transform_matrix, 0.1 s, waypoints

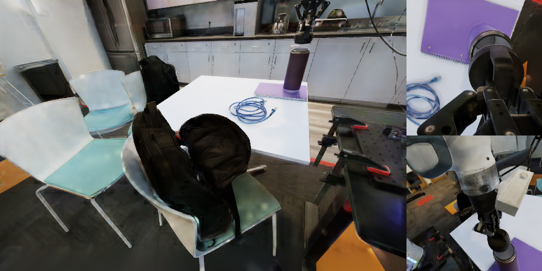R 365 -463 314, 0 0 -100, -96 -28 -1, 21. Camera 382 537 393, 40 -70 -59, -89 -44 -8
matrix: 0.283 -0.959 0.004 0.365 -0.959 -0.283 0.005 -0.463 -0.003 -0.005 -1.000 0.314; gripper: 0.021

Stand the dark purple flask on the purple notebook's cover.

matrix: 0.275 -0.962 -0.004 0.436 -0.962 -0.275 0.006 -0.491 -0.006 0.002 -1.000 0.316; gripper: 0.000
